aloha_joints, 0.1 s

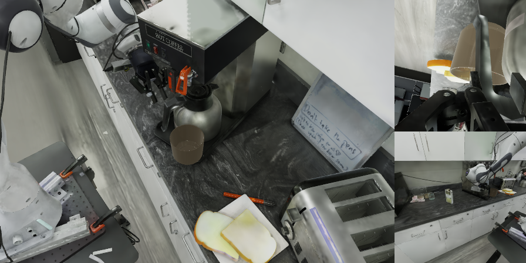R joints -15 17 39 -118 -51 90 132, 486 1 150, -12 -80 -59, 99 -2 -17, 34. Camera 129 -628 830, 41 50 -77, 77 -63 0
[-0.257, 0.289, 0.680, -2.067, -0.884, 1.573, 2.303, 0.39]

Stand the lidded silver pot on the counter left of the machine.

[-0.258, 0.296, 0.671, -2.058, -0.879, 1.564, 2.309, 0.39]
